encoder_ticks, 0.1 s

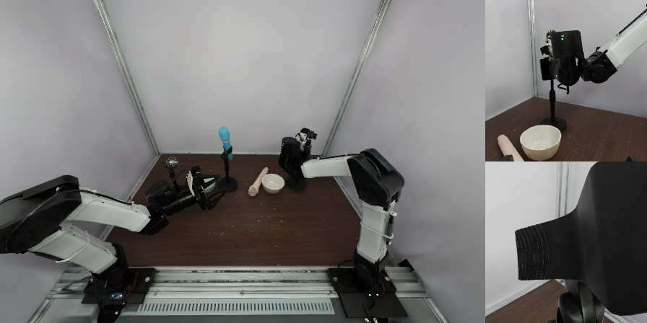R joints 31 110 70 34 78 2, 467 -307 249, 69 -73 -2, -72 -69 8, 25. L joints -48 81 21 71 17 -3, 220 81 248, 41 -89 18, -91 -42 0, 73. Camera -187 11 670, 79 -2 -62, -1 -100 2
2405,3302,2846,2430,2936,2076,25,1497,2969,2286,2854,2238,2014,73

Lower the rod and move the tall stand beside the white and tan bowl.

2406,3297,2855,2447,2937,2076,0,1497,2969,2287,2854,2238,2014,74
